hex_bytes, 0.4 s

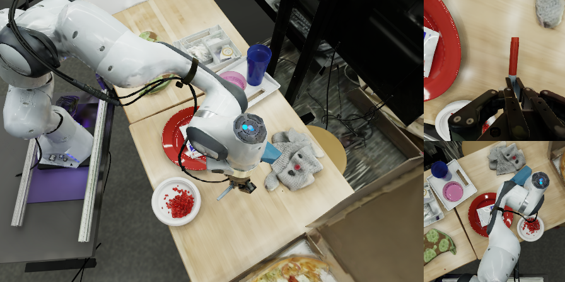R 62 835 277, -3 100 0, 69 2 -72, 11. Camera 915, -1 89 45, 100 1 0

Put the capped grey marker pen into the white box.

96C5FF7E17FE7FD6D1FEF
